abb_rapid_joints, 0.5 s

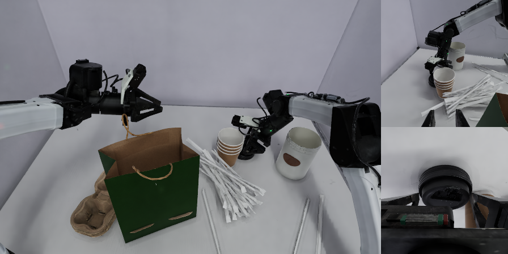R joints 13 138 111 -48 -25 -56, 491 -208 40, 13 47 -87, -96 29 1, 82. L joints -22 95 70 7 52 15, 375 102 289, 23 -95 -21, -97 -24 0, 22. Camera -149 14 676, 75 -1 -66, 2 -100 3
T_ROB_R: MoveAbsJ [12.9,137.6,111.5,-48.3,-25.5,-56.2], vmax, fine, tool0;
T_ROB_R: g_MoveTo 82.3;
T_ROB_L: MoveAbsJ [-22.0,95.3,69.7,6.7,52.3,14.7], vmax, fine, tool0;
T_ROB_L: g_MoveTo 21.8;

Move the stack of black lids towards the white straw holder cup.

T_ROB_R: MoveAbsJ [12.9,137.3,111.2,-47.9,-25.4,-56.2], vmax, fine, tool0;
T_ROB_R: g_MoveTo 81.5;
T_ROB_L: g_MoveTo 22.4;
